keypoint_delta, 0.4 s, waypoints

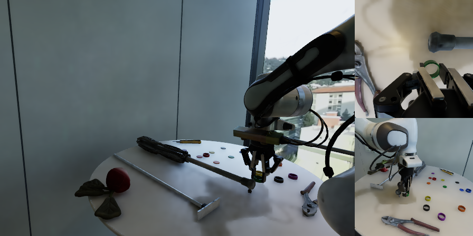R 292 301 630, 0 100 -2, -70 2 71, 32. Camera 347, 1 16 99, 100 -4 0

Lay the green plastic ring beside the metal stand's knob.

R493531497476501527521499482
